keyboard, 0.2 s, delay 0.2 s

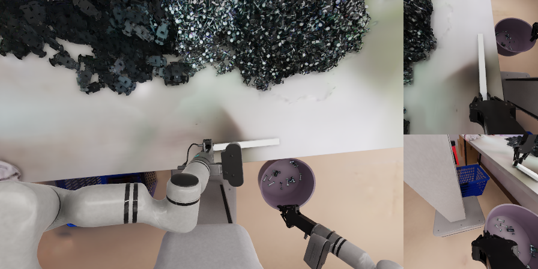R 308 671 -406, -51 86 9, 17 0 99, 2. L 35 608 -153, 21 98 2, 10 0 -100, 19. Camera 628, 1 99 -17, 100 -1 0

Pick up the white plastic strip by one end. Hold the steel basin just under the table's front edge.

R> r13 x2 L> w1 z17
